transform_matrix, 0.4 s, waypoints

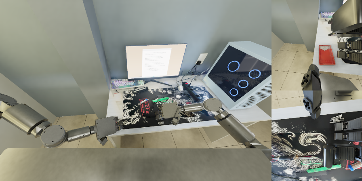R 388 -244 37, 4 -28 -96, -59 -78 21, 59, tips -61 -58 142, -74 -124 140, -51 -145 139, -5 -90 65. L 309 174 63, 25 42 -88, 74 -67 -11, 77, tips -60 70 138, -74 155 130, -52 181 130, -11 105 32. Base. Camera 57 -1 696, 69 -1 -72, 0 -100 1
right matrix: 0.810 -0.586 0.038 0.388 -0.553 -0.783 -0.283 -0.244 0.196 0.209 -0.958 0.037; gripper: 0.059; thumb: -0.061 -0.058 0.142; index: -0.074 -0.124 0.140; middle: -0.051 -0.145 0.139; ring: -0.005 -0.090 0.065
left matrix: 0.628 0.738 0.245 0.309 0.619 -0.665 0.417 0.174 0.471 -0.110 -0.875 0.063; gripper: 0.077; thumb: -0.060 0.070 0.138; index: -0.074 0.155 0.130; middle: -0.052 0.181 0.130; ring: -0.011 0.105 0.032
base: 0.000 0.000 0.000

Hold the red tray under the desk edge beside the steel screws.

right matrix: 0.810 -0.585 0.037 0.388 -0.553 -0.784 -0.282 -0.244 0.194 0.208 -0.959 0.037; gripper: 0.061; thumb: -0.060 -0.058 0.142; middle: -0.051 -0.145 0.140
left matrix: 0.667 0.674 0.317 0.322 0.598 -0.739 0.311 0.164 0.444 -0.018 -0.896 0.067; gripper: 0.087; thumb: -0.060 0.067 0.140; index: -0.076 0.159 0.130; middle: -0.054 0.185 0.129
